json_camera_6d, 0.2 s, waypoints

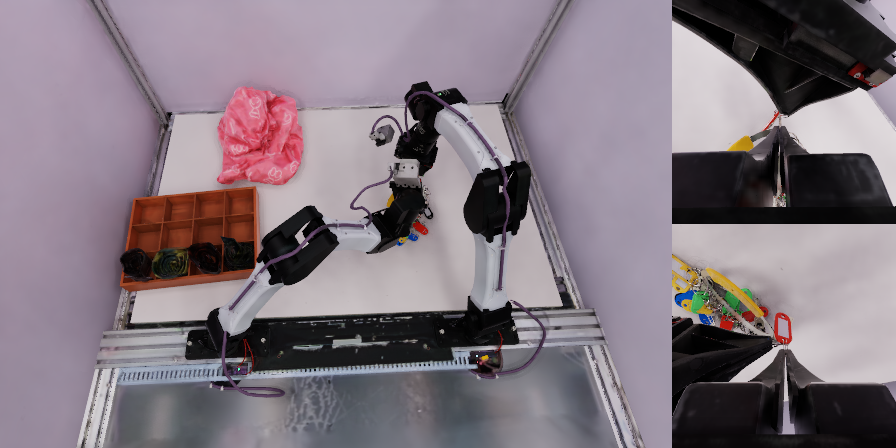R 224 -143 1004, -16 40 90, 30 -85 43, 4. L 220 -112 1009, 33 -77 54, 90 9 -42, 2. Camera 947, 0 -47 -89
{"right": {"position": [0.224, -0.143, 1.004], "rotation": [-0.942, -0.336, -0.016, 0.296, -0.852, 0.432], "gripper": 0.004}, "left": {"position": [0.220, -0.112, 1.009], "rotation": [-0.275, -0.628, -0.728, 0.905, 0.087, -0.417], "gripper": 0.002}}

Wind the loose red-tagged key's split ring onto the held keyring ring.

{"right": {"position": [0.229, -0.131, 1.015], "rotation": [-0.952, -0.273, 0.137, 0.305, -0.838, 0.453], "gripper": 0.000}, "left": {"position": [0.222, -0.102, 1.018], "rotation": [-0.025, -0.608, -0.794, 0.957, 0.216, -0.195], "gripper": 0.000}}
